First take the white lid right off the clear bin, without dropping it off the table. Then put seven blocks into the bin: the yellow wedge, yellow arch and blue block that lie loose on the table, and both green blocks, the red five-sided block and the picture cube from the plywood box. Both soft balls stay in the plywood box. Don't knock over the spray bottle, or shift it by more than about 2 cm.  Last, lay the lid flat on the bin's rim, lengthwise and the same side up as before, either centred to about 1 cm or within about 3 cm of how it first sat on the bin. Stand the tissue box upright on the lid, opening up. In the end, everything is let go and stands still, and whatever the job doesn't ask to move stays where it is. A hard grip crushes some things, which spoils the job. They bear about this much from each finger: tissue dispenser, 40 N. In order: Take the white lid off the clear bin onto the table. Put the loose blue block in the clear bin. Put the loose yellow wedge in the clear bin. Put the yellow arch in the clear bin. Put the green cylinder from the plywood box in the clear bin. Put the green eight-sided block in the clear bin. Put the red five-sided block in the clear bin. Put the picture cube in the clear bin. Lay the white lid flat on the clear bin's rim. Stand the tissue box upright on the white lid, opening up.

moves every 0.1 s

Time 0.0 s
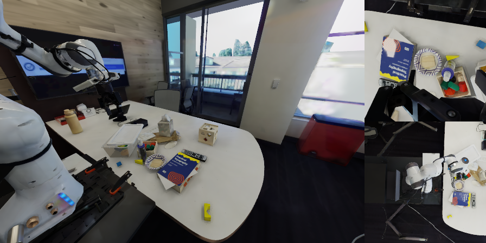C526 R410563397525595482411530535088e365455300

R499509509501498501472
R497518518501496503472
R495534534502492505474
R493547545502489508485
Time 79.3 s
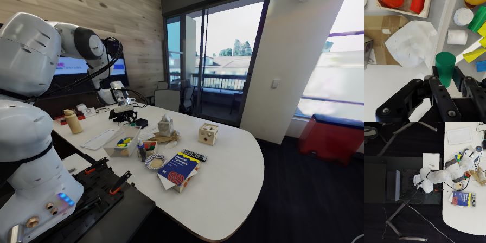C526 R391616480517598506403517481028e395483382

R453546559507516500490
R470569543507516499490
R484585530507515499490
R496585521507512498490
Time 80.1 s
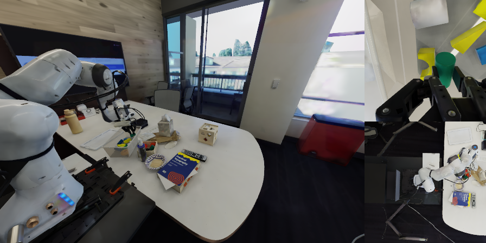C526 R380651490514598510401514502028e389510397

R501520511504502496490
R501513509503502496490
R501509507503501496490
R501505507503501496490
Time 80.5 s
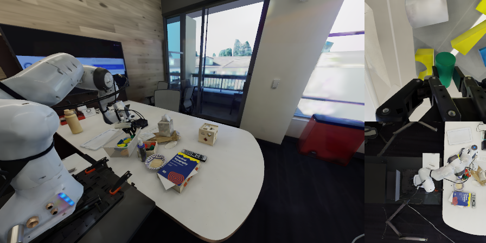C526 R380655491514598511401514503028e388514398

R502503506503501496490
R502503506503501496514
R502503505502501496508
R500503504502501497508
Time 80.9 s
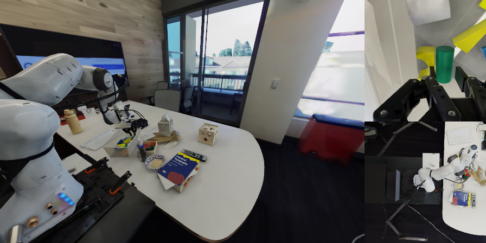C526 R381655492516598512401516503036e387514398

R500502502
R500502501
hold
hold
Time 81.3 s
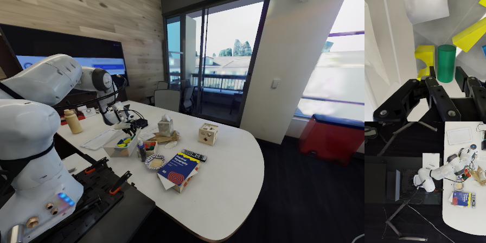C526 R381655493518597513402518504036e386515399

hold
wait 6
R499487499
R498474498499501501500
R498451497498508503500
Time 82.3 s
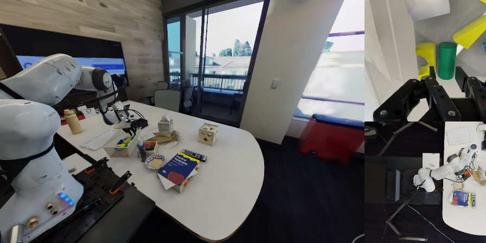C526 R381653494518597515402517505036e386513398

R498431494496516505500
R508420480493526508515
R518416468491532510515
R536437448491533511513
